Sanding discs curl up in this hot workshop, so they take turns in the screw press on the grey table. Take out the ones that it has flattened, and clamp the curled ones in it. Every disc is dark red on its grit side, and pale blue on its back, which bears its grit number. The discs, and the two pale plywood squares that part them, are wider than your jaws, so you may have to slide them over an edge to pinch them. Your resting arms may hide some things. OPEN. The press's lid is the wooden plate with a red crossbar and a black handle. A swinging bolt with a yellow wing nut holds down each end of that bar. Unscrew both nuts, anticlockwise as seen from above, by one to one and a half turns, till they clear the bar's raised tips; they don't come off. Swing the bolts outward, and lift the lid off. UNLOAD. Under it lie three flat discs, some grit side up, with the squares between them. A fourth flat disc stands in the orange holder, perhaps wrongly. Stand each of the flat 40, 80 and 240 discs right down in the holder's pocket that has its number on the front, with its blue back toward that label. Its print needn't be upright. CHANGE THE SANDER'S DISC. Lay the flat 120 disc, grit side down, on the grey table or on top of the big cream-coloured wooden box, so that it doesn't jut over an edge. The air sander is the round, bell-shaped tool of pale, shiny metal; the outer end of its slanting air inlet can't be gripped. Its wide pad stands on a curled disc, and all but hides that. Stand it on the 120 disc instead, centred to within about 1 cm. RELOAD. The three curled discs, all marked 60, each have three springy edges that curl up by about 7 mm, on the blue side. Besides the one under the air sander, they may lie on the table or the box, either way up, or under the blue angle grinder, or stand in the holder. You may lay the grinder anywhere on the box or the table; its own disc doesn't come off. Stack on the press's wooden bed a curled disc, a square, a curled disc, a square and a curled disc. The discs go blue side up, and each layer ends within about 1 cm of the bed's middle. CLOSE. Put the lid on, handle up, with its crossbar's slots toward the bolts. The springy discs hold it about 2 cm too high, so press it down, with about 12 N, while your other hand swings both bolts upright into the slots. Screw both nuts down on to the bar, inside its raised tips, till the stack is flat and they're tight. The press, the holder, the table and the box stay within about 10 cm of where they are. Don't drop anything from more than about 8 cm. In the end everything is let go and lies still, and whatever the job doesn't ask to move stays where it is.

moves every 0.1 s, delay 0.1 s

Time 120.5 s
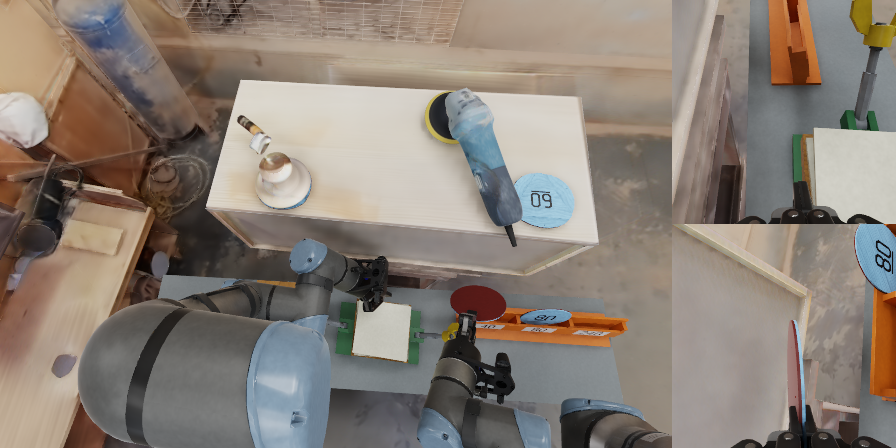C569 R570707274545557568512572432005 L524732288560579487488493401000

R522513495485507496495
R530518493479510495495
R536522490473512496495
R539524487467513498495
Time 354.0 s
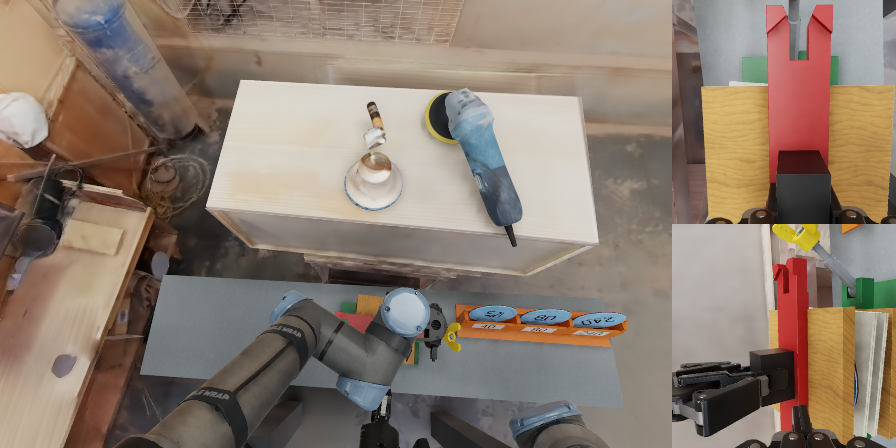C569 R516708244513551585492586450000 L520719267500600499487499401032

L499514500
L499510500
L499507500
L499504499
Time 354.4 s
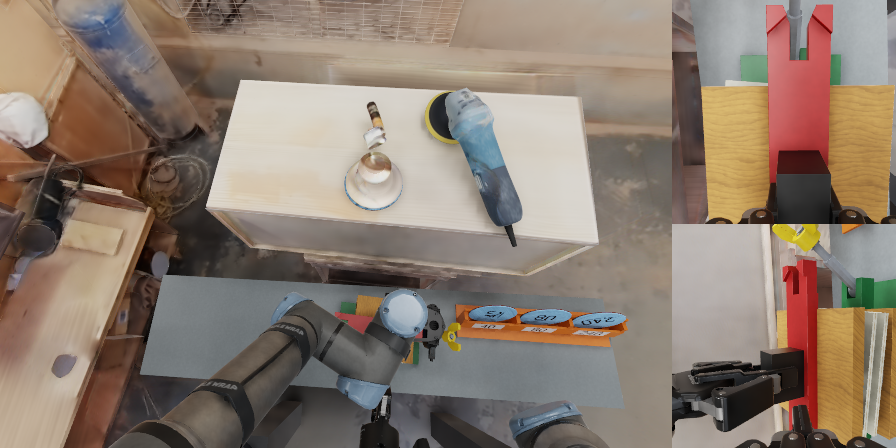C569 R516708244513551585492586450000 L520722267500600500487500401032

L499503499
L499502499500500500514
L499501499500500500510
L499500499500500500510
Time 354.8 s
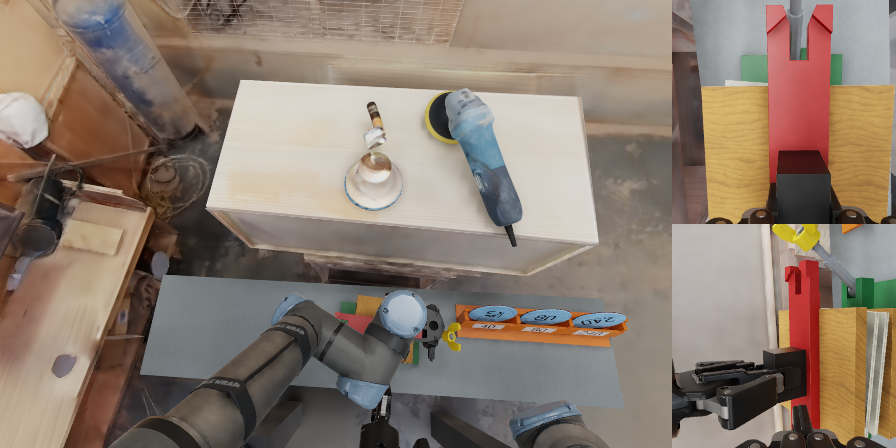C569 R516708244513551585492586450000 L520722267500600500487500401032

L499500499500500500510
L499494499500500500510
L500487501
L501481501
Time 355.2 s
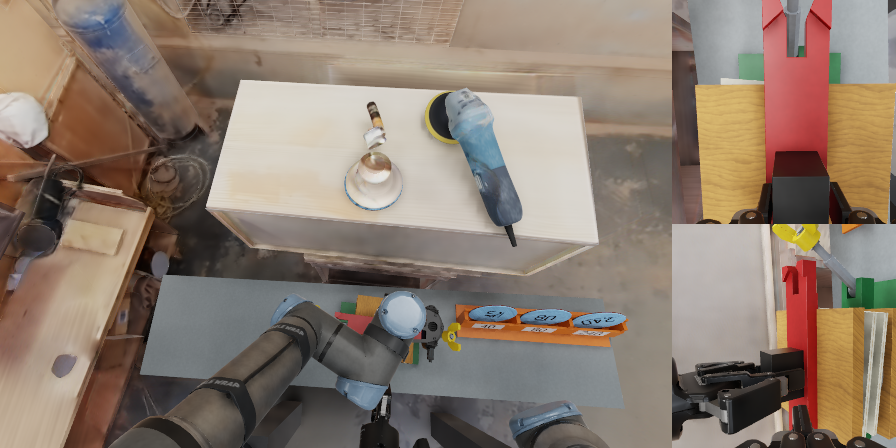C569 R516708244513551585492586450000 L519723267500600499487499401041

L501476502
L502474502
L502479502
L502479502
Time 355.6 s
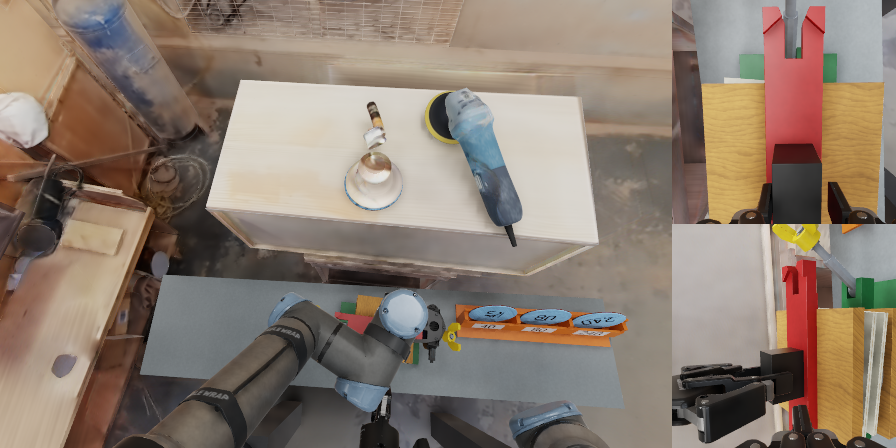C569 R516708244513551585492586450000 L519718266500600499487499401041

L502478502
L502479502
L501483502
L501488502
